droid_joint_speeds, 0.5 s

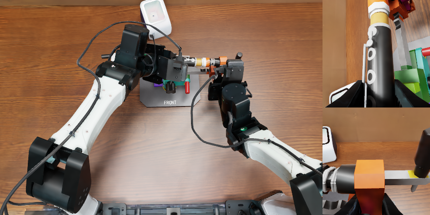R joints 22 86 33 30 21 8, 408 -147 149, 94 0 -35, 0 -100 1, 21. L joints -21 102 77 -20 26 77, 423 3 188, 44 -65 -62, -76 9 -64, 31. Camera 49 44 896, 31 -1 -95, -2 -100 0

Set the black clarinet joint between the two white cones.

[-0.01, 0.00, 0.00, 0.00, -0.02, -0.01, 1.00, 0.03, -0.01, -0.14, 0.20, 0.09, -0.08, 1.00]
